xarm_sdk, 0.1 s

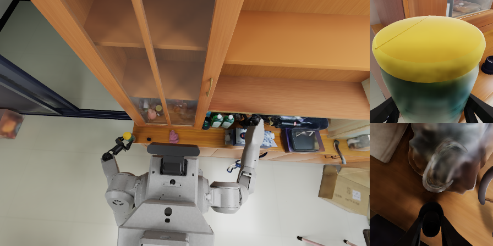R 528 -493 41, 28 17 -95, 57 -82 2, 23. L 343 424 22, 80 -55 -26, -57 -82 0, 67. Camera 51 -44 1274, 34 2 -94, 6 -100 0
right.set_servo_cartesian([527.6, -492.5, 41.2, 178.6, -18.9, 35.0])
right.set_gripper_position(213)
left.set_servo_cartesian([342.6, 424.0, 21.7, -179.1, -75.0, -35.3])
left.set_gripper_position(633)

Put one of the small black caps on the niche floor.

right.set_servo_cartesian([531.6, -512.5, 42.3, 178.4, -14.4, 40.5])
right.set_gripper_position(81)
left.set_servo_cartesian([342.6, 424.1, 21.7, -178.7, -75.0, -35.7])
left.set_gripper_position(249)
